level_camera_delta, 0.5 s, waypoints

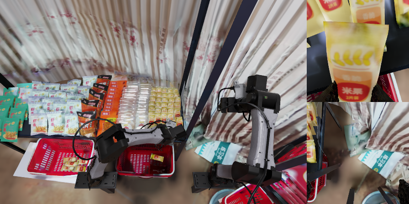R 380 663 428, -2 89 46, 100 1 1, 94. L 87 919 383, 5 89 45, 94 11 -32, 34. Camera 1415, 2 83 56, 100 -2 0

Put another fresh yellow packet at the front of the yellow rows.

R500500500500500500501 L486490553507473490496
